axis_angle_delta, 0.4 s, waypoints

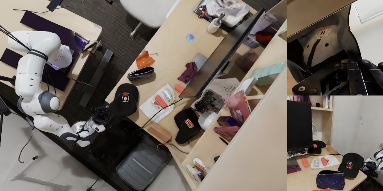R 456 -154 83, 33 84 43, -87 9 49, 4. Camera 660 -52 1360, -3 5 -100, 90 44 0

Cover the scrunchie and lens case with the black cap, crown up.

position: 0.1 0.3 -4.0; rotation: -0.84 -0.31 0.45 1.1; gripper: 0.0
